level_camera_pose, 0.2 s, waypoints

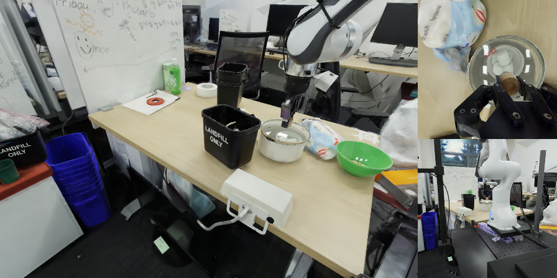R 285 331 632, 1 100 -3, -61 -2 -79, 36. Camera 459, 1 54 84, 100 -2 0
R571583408501600497439498421036

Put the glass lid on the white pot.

R571586409500600499439499421000
